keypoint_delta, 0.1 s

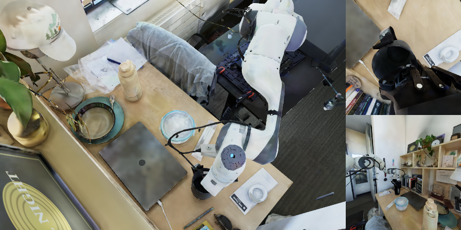R 162 1059 236, 1 100 2, 100 -1 -1, 7. Camera 1219, -1 89 45, 100 1 0

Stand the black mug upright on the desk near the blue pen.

R500501494507500494493500495
